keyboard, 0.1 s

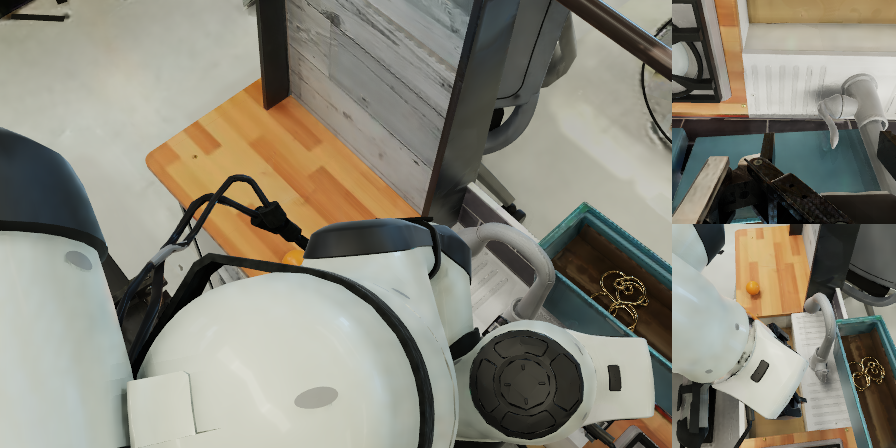R 232 763 240, 33 90 29, -68 1 73, 77. Camera 1033, 0 87 49, 100 0 0

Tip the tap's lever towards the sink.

> d10 f3 w7 x1
